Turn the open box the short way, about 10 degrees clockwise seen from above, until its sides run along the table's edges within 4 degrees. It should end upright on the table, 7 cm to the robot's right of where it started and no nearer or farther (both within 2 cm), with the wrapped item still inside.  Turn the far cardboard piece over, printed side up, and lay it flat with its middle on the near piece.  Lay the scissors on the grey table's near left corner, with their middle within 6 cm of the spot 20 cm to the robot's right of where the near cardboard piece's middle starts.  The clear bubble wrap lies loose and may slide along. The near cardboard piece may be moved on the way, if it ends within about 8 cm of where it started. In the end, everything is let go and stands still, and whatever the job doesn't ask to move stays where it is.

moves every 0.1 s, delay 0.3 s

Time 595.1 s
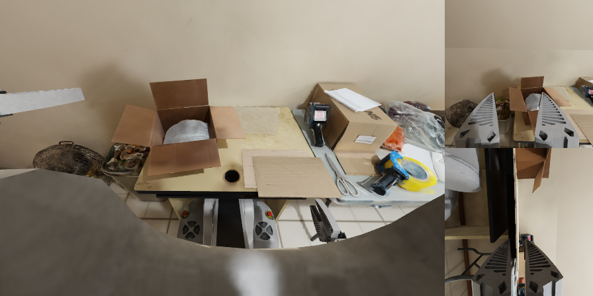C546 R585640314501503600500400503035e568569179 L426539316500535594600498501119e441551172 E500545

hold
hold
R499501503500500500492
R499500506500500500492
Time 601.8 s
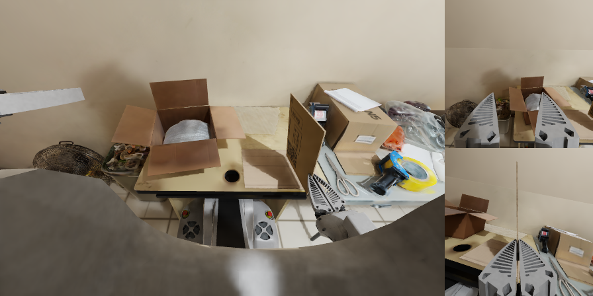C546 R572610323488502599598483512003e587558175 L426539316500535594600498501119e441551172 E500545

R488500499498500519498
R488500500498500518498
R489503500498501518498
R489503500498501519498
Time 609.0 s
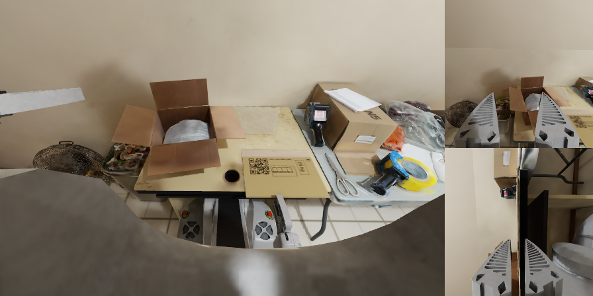C546 R553640318501502600500600498035e575573183 L426539316500535594600498501119e441551172 E500545

R500501495
R499501495
R499501495
R500501494
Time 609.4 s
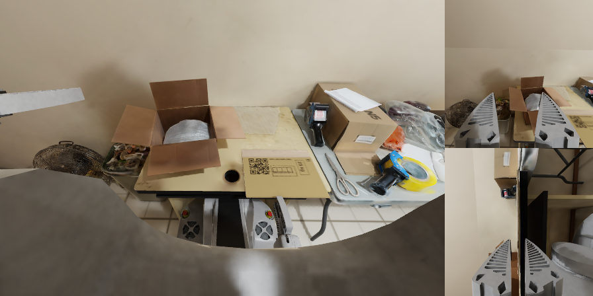C546 R553640317501501600500600499035e575573182 L426539316500535594600498501119e441551172 E500545

R499501494
R499502495
R500502495
R499501495
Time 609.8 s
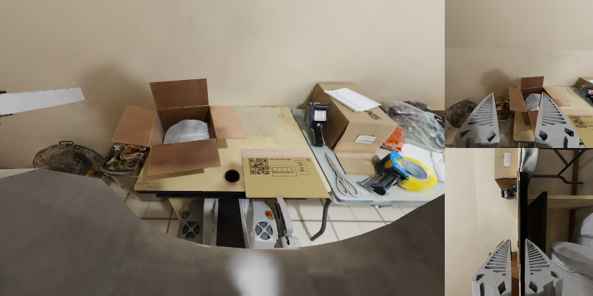C546 R553640316501502600500600498035e575572182 L426539316500535594600498501119e441551172 E500545

R500501495
R500501496
R500501497
R500501498
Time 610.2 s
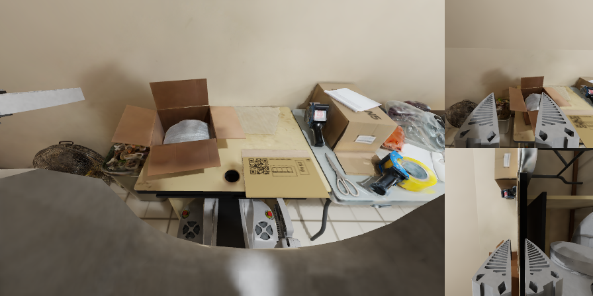C546 R553640315501502600500600498035e575572181 L426539316500535594600498501119e441551172 E500545

R500501498
R500501498
hold
hold
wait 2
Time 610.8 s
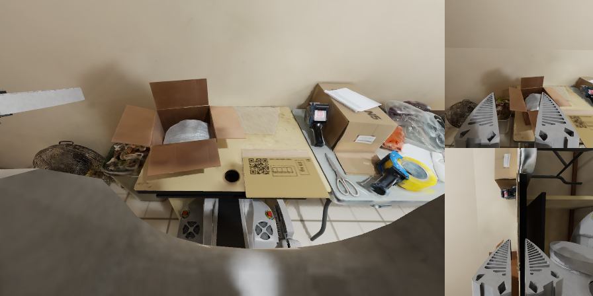C546 R553640314501502600500600498035e575571181 L426539316500535594600498501119e440552172 E500545

L500497500501500499500e499501500
L499491501503501498500e496503502
L498482503505502495500e491505504
L496474505508503492500e485507506
L492467507510504489500e482510509
L488463508512504487500e478512512
L483462508512504486500e476514515
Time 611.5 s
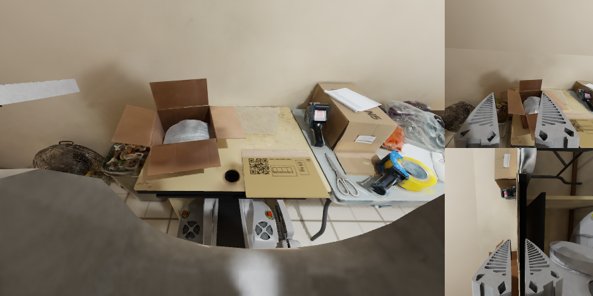C546 R553640314501502600500600498035e575571181 L426533317505529595600491498119e437554174 E500545

L477463510512504484500e473514518
L470468514512505481500e471515521
L466476518510505480500e470515524
L464485523508505479500e469515528
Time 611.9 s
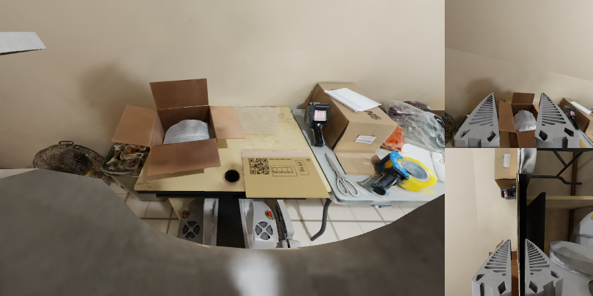C546 R553640314501502600500600498035e575571181 L420520321516512598595471488119e428558179 E500545

L462496530506504479500e470515531
L462508537503504479500e471514533
L465520543500505479500e471511535
L471532549498505480500e473509536
